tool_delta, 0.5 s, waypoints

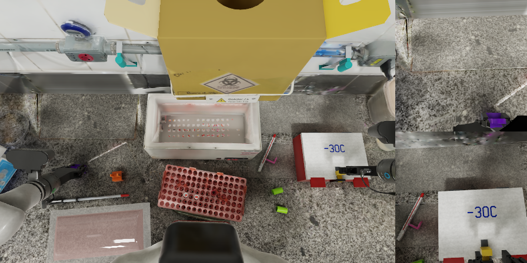R 433 700 96, 0 99 15, 100 0 0, 37. L -392 800 118, 2 90 43, 100 0 -5, 26. Camera 845, 0 96 29, 100 0 0

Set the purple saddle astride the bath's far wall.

R500500500500500500499 L560543447499500498474
